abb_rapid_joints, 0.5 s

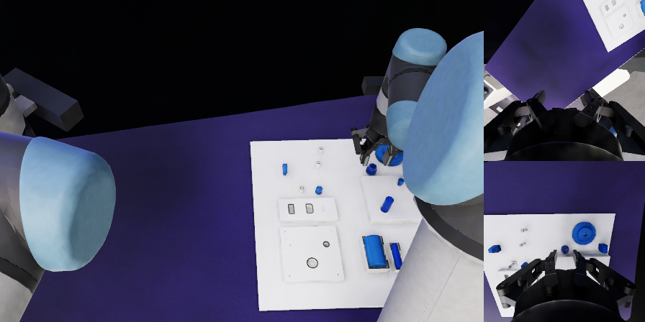R joints -204 -75 120 -135 -90 -14, 501 -321 57, 0 0 -100, -17 -99 0, 37. L joints -205 -117 115 -89 -89 18, 331 252 317, 2 2 -100, -68 -73 -2, 85. Camera 7 61 803, 58 -11 -81, -19 -98 0
T_ROB_R: MoveAbsJ [-203.7,-75.2,119.8,-134.6,-89.8,-14.0], vmax, fine, tool0;
T_ROB_R: g_MoveTo 37.0;
T_ROB_L: MoveAbsJ [-204.5,-117.0,115.2,-88.5,-88.9,18.5], vmax, fine, tool0;
T_ROB_L: g_MoveTo 85.0;

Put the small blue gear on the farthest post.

T_ROB_R: MoveAbsJ [-203.8,-73.9,120.6,-136.8,-89.8,-14.0], vmax, fine, tool0;
T_ROB_R: g_MoveTo 27.1;
